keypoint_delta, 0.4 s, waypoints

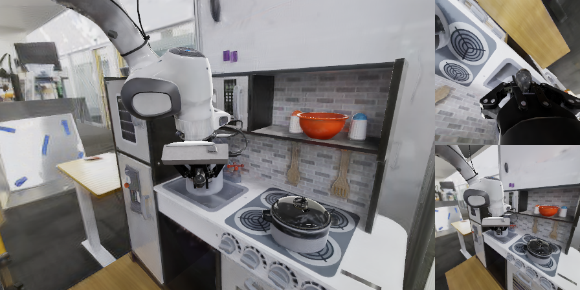R -50 262 543, 2 95 32, -100 0 4, 29. Camera 405, -1 27 96, 100 2 0

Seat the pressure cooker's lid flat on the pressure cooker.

R521561549438499509498498492
